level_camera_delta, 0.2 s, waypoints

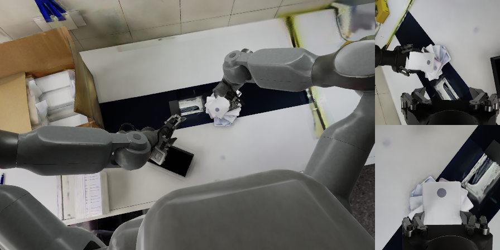R 155 975 390, 0 100 0, -77 0 64, 72. L -26 851 238, 46 78 43, -40 61 -69, 89. Camera 1081, 0 96 28, 100 0 0

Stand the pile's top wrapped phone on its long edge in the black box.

R501499500500501501487 L521510483502511504500
